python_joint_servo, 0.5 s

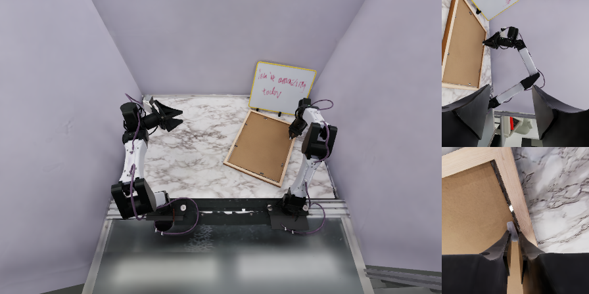R joints -12 124 97 -50 8 28, 422 -404 31, 18 -17 -97, -66 -75 1, 11. L joints 14 71 58 -1 66 -73, 328 214 326, 61 -78 -12, 2 -13 99, 59. Camera -187 38 959, 49 -1 -87, 0 -100 1
right.servo_j([-0.213, 2.163, 1.688, -0.879, 0.132, 0.483])
right.gripper.move(0.011)
left.servo_j([0.241, 1.247, 1.011, -0.012, 1.145, -1.278])
left.gripper.move(0.059)

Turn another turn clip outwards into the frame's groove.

right.servo_j([-0.206, 2.163, 1.685, -0.855, 0.118, 0.476])
right.gripper.move(0.000)
left.gripper.move(0.060)
